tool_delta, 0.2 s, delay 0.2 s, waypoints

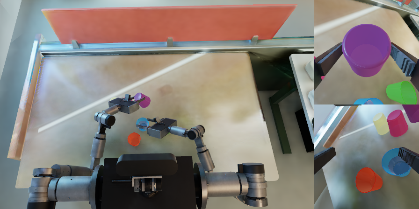R -63 1165 371, -80 49 35, 60 57 56, 92. L -96 1179 533, 59 55 59, 81 -46 -38, 63. Camera 1367, 1 92 38, 100 -1 0

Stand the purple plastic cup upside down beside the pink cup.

R471488523492489476501 L492482527516491520489
